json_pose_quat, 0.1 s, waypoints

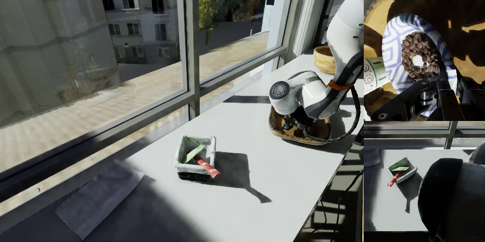R 385 -404 43, -17 -66 -73, 13 72 -68, 12. Camera 320 559 641, 50 -66 -56, -82 -57 -5
{"arm": {"position": [0.385, -0.404, 0.043], "rotation": [0.055, -0.094, -0.926, 0.361], "gripper": 0.012}}

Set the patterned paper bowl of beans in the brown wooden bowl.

{"arm": {"position": [0.391, -0.410, 0.041], "rotation": [0.040, -0.090, -0.927, 0.363]}}
